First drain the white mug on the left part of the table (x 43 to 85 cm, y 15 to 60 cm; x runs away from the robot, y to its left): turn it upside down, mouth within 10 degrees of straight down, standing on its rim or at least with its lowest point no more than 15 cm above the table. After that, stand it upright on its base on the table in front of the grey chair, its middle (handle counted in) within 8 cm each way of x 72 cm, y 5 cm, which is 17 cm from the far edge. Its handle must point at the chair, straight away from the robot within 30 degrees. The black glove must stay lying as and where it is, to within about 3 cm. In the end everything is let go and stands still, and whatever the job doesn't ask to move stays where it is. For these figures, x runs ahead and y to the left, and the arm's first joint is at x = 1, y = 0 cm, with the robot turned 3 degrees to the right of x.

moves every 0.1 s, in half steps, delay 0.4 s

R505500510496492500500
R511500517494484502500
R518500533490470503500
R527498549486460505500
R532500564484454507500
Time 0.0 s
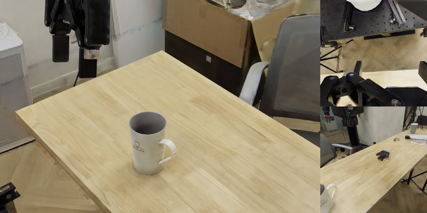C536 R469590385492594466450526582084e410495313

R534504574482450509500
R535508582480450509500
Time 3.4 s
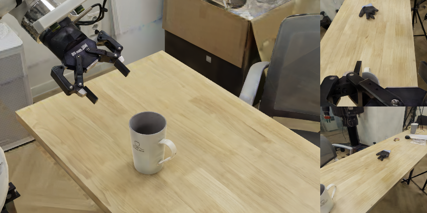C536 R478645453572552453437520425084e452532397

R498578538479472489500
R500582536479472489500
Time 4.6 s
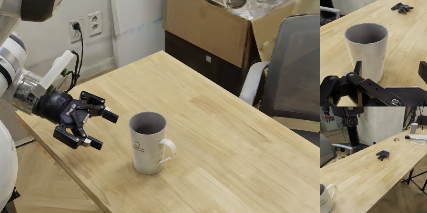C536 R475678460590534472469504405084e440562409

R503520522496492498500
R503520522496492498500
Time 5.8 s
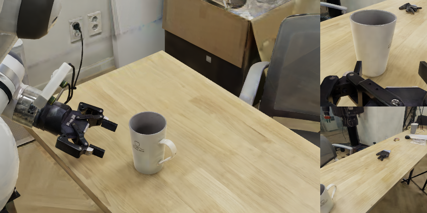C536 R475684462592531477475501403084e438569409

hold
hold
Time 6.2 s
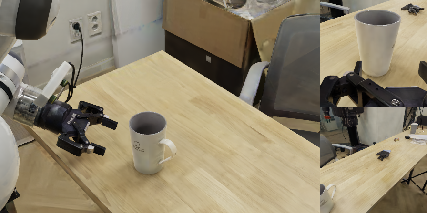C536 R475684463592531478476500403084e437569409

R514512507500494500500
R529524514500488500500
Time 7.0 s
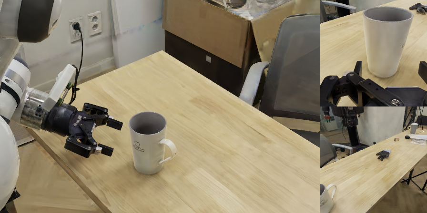C536 R480687466594530484483501402084e438571409

R529500482
R529498482
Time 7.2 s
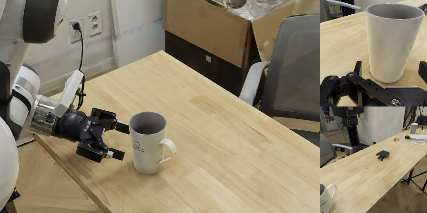C536 R485690466595530487486500401084e440571409

R519496485
R521496485
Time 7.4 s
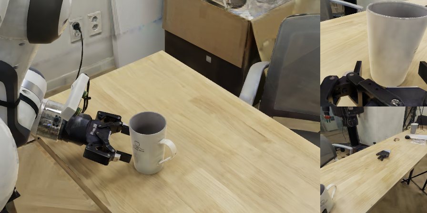C536 R489691466595530489489499401084e441571409

R521494485
R523494485
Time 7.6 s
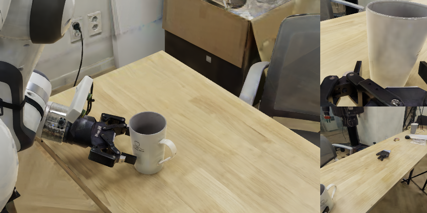C536 R491692465595529490490499401084e442571409

R517494485
R515494485
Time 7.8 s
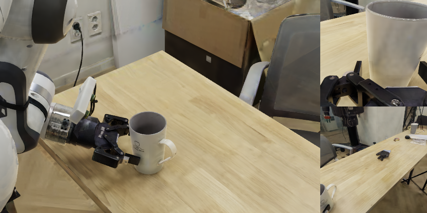C536 R493692465595529490490499401084e443571409

R515492485
R517492485
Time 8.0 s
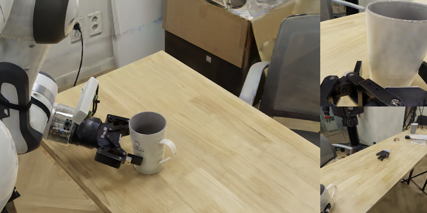C536 R495693465595529490490499401084e444571409

R519492485
R515492485
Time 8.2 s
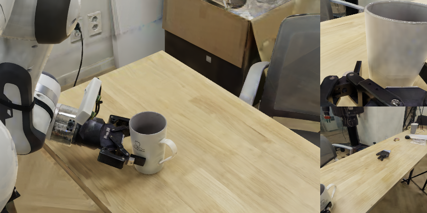C536 R496693465595529490490499401084e444571409

R509490485
R503490488
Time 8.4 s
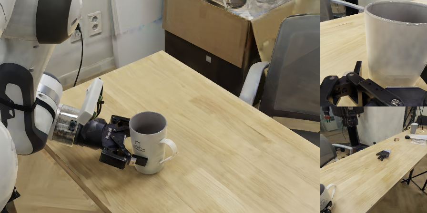C536 R497693465595529490490499401084e445571409

R501490488
R499490488
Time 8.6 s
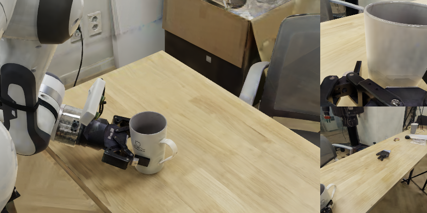C536 R498693464595529490490499401084e445571409

R499490488
R499490488
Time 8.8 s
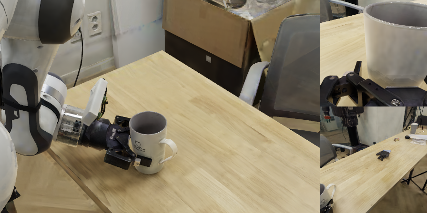C536 R499693464595529490490499401084e445571409

R499494488
R500498492
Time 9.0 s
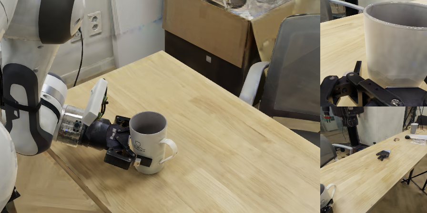C536 R499693464595529490490499401084e446571409

R498500496
hold
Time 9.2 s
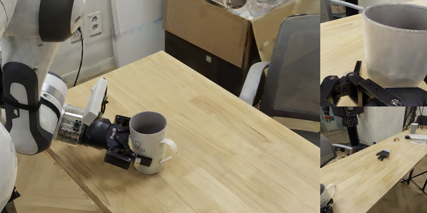C536 R499692464595530490490499401084e446570409

R496504500
R498504502
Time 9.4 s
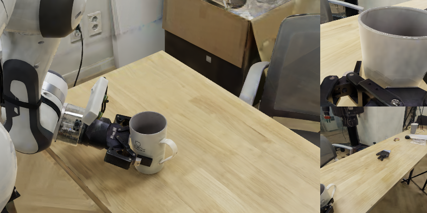C536 R499692463595530490490500401084e446569409

hold
hold
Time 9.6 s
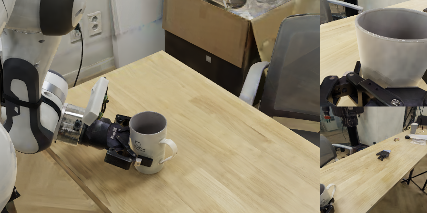C536 R499691463595531490490501401084e446568409

hold
R500502502500500500460
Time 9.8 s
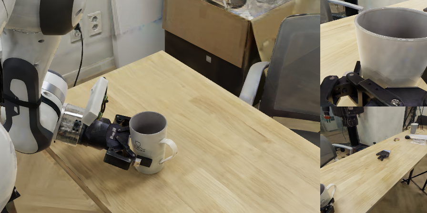C536 R499691463595531490490501401084e446568409

R500502502500500500460
R500502502500500500460
R500502498500500500460
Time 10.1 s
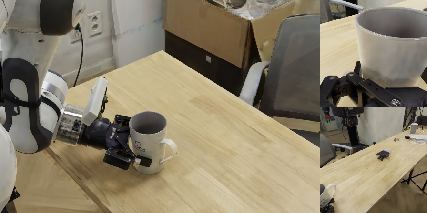C536 R499691463595531490490501401084e447568408

R500502498500500500460
R500502498500500500460
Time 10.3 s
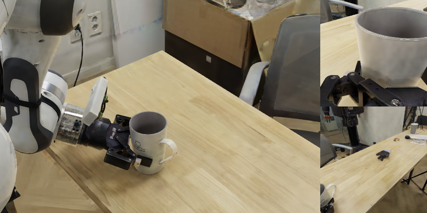C536 R499691463595531491490501401076e447568408

hold
hold
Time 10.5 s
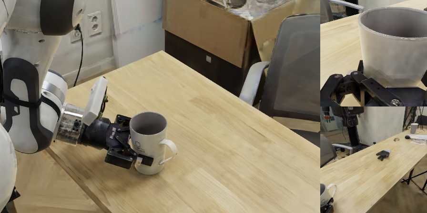C536 R499691463595531491490501401076e447568408

hold
hold
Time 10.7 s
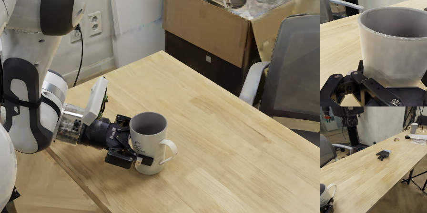C536 R499691463595531491490501401076e447568408

R500488502
R502476504
R503452518500502508490
R506430534503502516490
R509418544506504530490
R511410543506504540490
R510414535505506548490
R509422525505506550490
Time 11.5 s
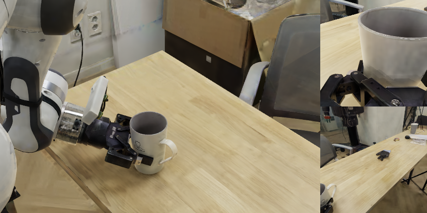C536 R499691465594534491489502401076e448566408

R505432518505504550490
R501442514505504550490
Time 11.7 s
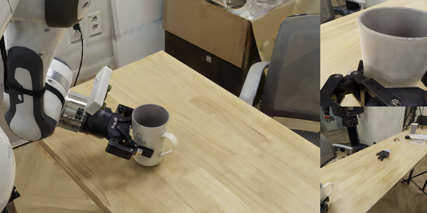C536 R499688468591540491489504401076e450562407

R497450512505502550490
R495452512507502550490
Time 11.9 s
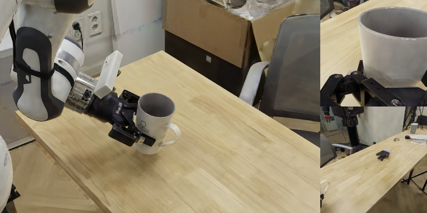C536 R500683473583555491485506401076e457554404

R495454512507500550490
R495454512509500552490
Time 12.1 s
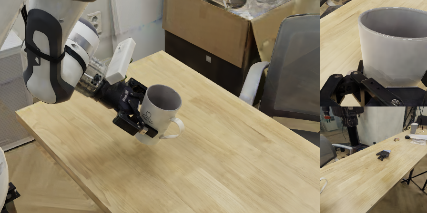C536 R501680475575566491482507402076e462549401

R495456514509500552490
R495456514509500550490
